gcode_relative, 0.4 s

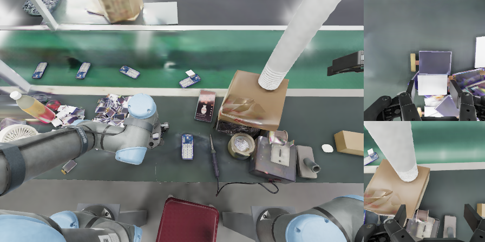R 373 -389 409, 46 -2 -89, -1 -100 1, 87. L 365 138 16, 12 4 -99, -18 98 2, 55. Camera 72 7 750, 44 1 -90, 1 -100 -1

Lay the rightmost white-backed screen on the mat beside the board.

T2 G91 G1 X0.0 Y0.0 Z0.3 A0.0 B0.0 C0.0 S37.8
